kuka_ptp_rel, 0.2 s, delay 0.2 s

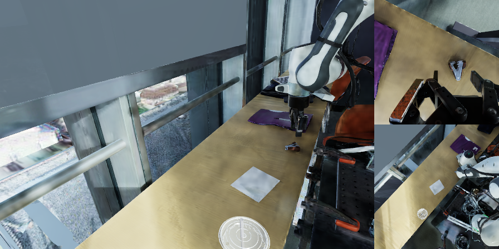R joints -37 37 4 -122 -15 159 -47, 461 -301 79, -4 -3 -100, -45 89 -1, 66. Camera 331 581 505, 57 -71 -41, -80 -60 -9

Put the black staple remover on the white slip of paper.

PTP_REL {A1 0.46, A2 0.00, A3 -0.44, A4 0.19, A5 -0.16, A6 -0.12, A7 0.26}
GRIP(65.4)
